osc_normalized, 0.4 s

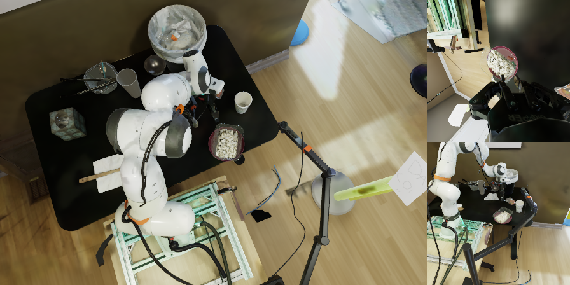R 363 -352 164, -49 -12 -87, 87 0 -49, 33. Camera -93 -168 1341, 28 -11 -95, -36 -93 0

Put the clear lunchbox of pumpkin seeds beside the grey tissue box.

[-0.029, -0.164, -0.127, -0.056, 0.080, -0.252, 0.24]
